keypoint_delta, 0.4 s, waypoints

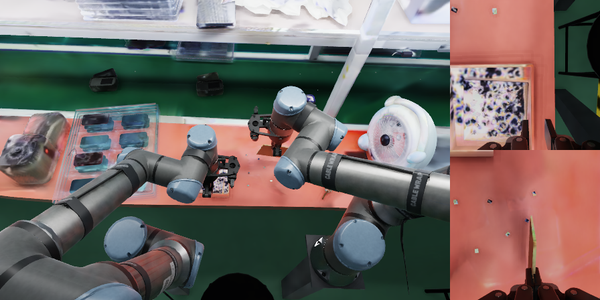R 161 817 542, 2 98 20, 10 -20 97, 3. L -67 880 411, 0 100 0, -5 0 -100, 20. Camera 954, -1 84 54, 100 2 0

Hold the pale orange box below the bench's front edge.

R501506496499500505497502497 L501539504499500495500500504
